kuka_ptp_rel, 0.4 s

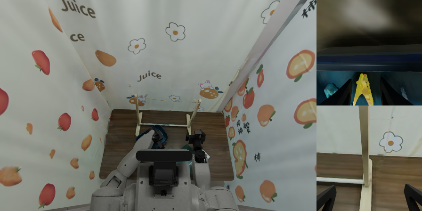R joints 31 -4 -2 126 -3 -26 1, 450 -234 159, 94 2 -34, 3 -100 1, 89. L joints 4 18 -35 -104 -70 -23 89, 423 37 19, 8 -13 -99, -49 86 -15, 37. Camera 45 13 1304, 47 2 -88, 2 -100 -1

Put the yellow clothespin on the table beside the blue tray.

R: GRIP(88.8)
L: PTP_REL {A1 0.02, A2 0.16, A3 0.06, A4 -0.08, A5 0.20, A6 -0.04, A7 0.49}
L: GRIP(6.1)
